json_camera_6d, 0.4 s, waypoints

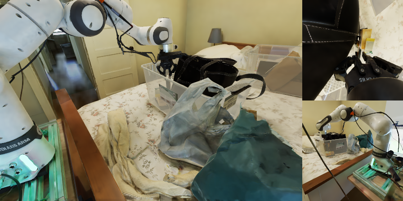R 107 -148 974, 10 87 48, -99 12 -2, 24. Camera 534, -4 -86 -50
{"arm": {"position": [0.107, -0.148, 0.974], "rotation": [0.074, 0.473, -0.878, -0.992, 0.125, -0.016], "gripper": 0.024}}

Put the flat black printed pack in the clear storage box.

{"arm": {"position": [0.113, -0.139, 0.986], "rotation": [0.094, 0.497, -0.863, -0.993, 0.110, -0.045], "gripper": 0.027}}
